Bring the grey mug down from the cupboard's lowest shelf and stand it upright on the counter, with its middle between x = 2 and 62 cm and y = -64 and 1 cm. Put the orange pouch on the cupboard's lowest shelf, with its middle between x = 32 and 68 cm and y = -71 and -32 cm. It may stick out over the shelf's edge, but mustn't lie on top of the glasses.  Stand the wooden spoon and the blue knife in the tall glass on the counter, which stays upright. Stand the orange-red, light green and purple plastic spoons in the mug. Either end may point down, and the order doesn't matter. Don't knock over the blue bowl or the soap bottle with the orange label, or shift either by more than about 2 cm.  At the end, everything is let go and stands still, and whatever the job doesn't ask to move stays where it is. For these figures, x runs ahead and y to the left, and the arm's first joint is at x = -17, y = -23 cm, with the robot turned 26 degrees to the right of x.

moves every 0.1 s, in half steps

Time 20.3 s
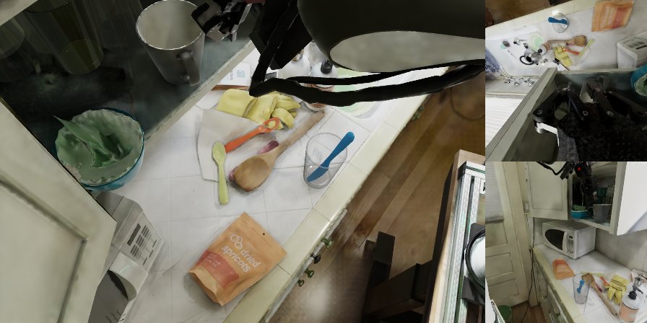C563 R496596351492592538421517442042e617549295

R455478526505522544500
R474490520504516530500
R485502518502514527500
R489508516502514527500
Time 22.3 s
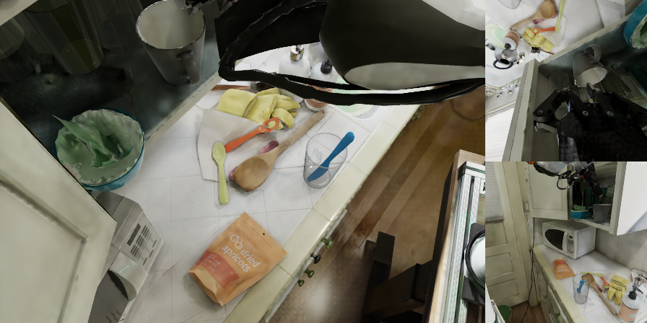C563 R485596358464582545410482461042e623549293

hold
hold
hold
R497500502
R497500502
hold
hold
R496500500
R496500500
R496500500
R496500500
R496500500
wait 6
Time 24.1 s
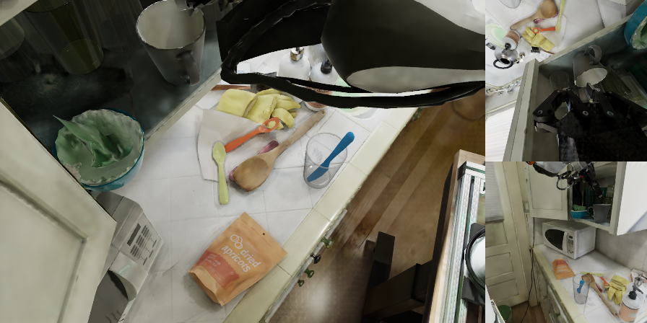C563 R485596358464582546410483460042e623549293

hold
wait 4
R496518505
R490532511
R488540514
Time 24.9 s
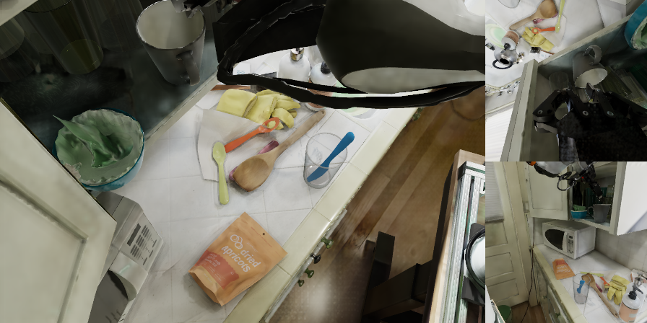C563 R484597359465582545410483460042e622549293

R489534513
R493532516
R496526514
R501524513
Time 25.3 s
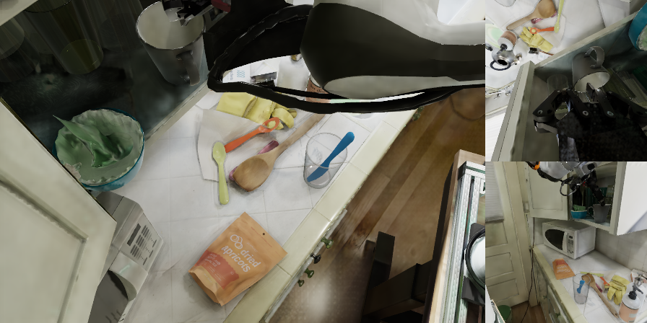C563 R482602360465582545410483461042e619549295

R503524512
R503520510
R503520510
R503520510
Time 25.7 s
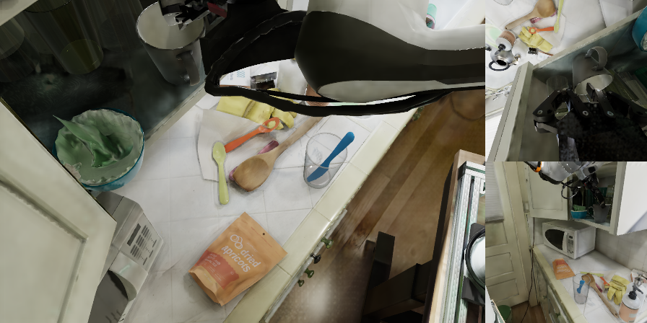C563 R481604361465582545410483461042e618549295

R504518511
R506516510
R507510508
R509508507
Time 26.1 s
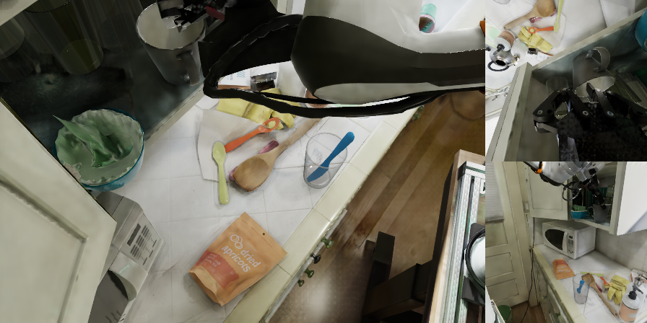C563 R480606361465582545410483461042e617550296

R510506506
R510504506
R510504506
R509504504
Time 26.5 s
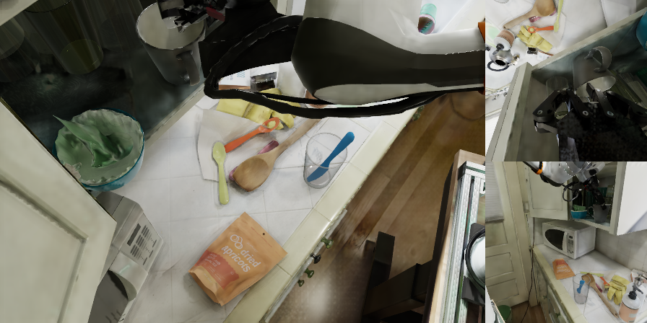C563 R480606362465582545410483460042e617550296

R508502502
R509500499
R508496498
R506496499
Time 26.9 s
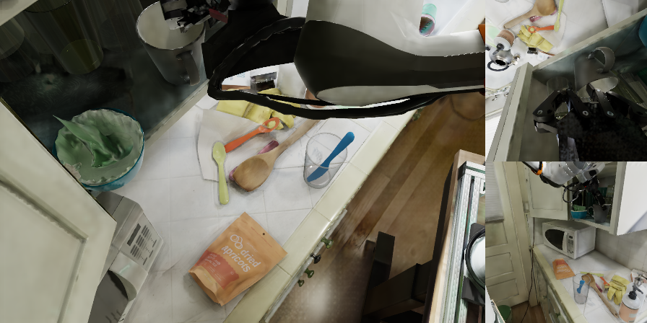C563 R481607362464582545410483460042e618549296

R503496498
hold
hold
hold
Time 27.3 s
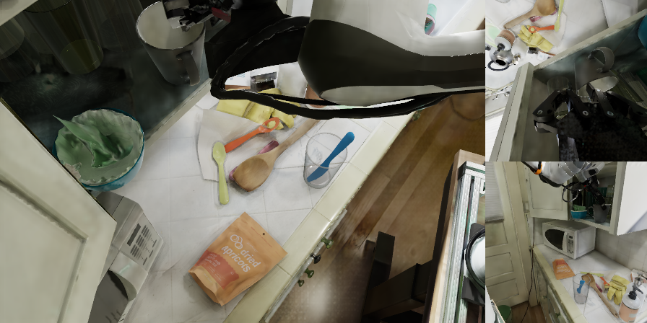C563 R481606362464582546410483460042e618549295

R498502501500500500460
R498500501500500500460
R498500501500500500460
R498500501500500500470
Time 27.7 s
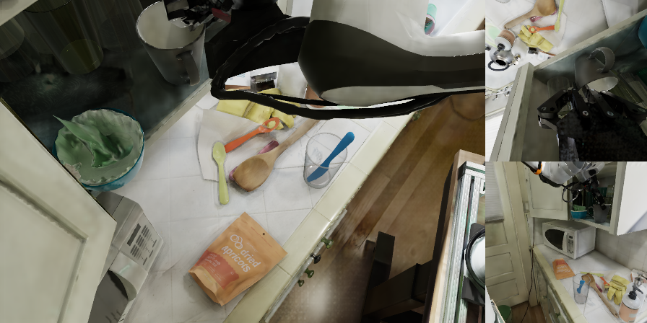C563 R481606362464582546410483460017e618549295

R497500499500500500479
R497500499500500500488
R497500499500500500492
R497500499500500500492
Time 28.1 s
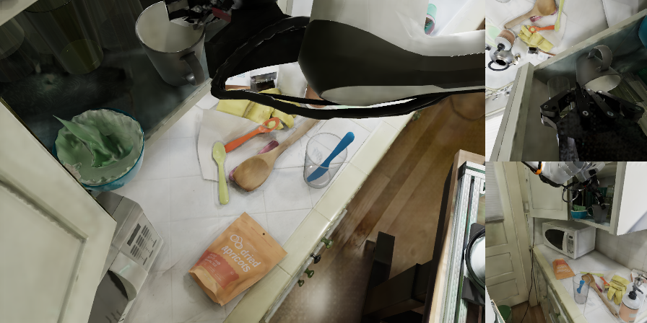C563 R481606362464582546410483461008e619549295

R497500499500500500492
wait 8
R512484488
R524466479
R551462465500504500492
R577460454500506500492
R597464447500508500492
